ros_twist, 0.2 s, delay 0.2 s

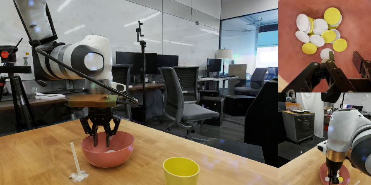R 531 162 45, 0 0 -100, -69 72 0, 40. Camera 270 -352 296, 63 76 -14, 77 -64 -2

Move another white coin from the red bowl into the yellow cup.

twist: {linear: {x: 0.006, y: -0.006, z: 0.049}, angular: {x: 0.00, y: 0.00, z: 0.00}}
gripper: {position: 0.040}
